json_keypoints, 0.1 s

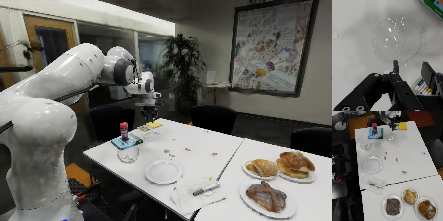R 738 270 121, 3 -1 -100, -33 94 -2, 40. Camera -99 -463 534, 78 55 -29, 57 -82 -3
{"arm": {"points": [734.1, 270.8, 240.5, 747.8, 241.5, 121.1, 727.8, 298.0, 120.0]}}

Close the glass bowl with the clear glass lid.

{"arm": {"points": [735.0, 268.3, 228.7, 744.7, 239.1, 108.9, 725.2, 295.7, 108.5]}}
